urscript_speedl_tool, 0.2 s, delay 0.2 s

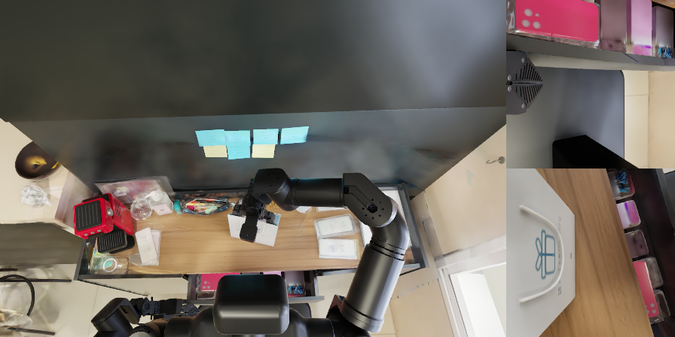R -16 1080 335, 0 100 0, -97 0 24, 94. L -241 1274 32, 58 82 0, 1 0 -100, 0. Camera 1255, -2 89 46, 100 2 0

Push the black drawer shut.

speedl(in_tool([0.000, 0.000, 0.000, 0.00, 0.00, 0.00]), a=5) # right
rq_move(32) # right
speedl(in_tool([-0.001, -0.054, 0.003, 0.00, 0.00, 0.00]), a=5) # left
rq_move(255) # left
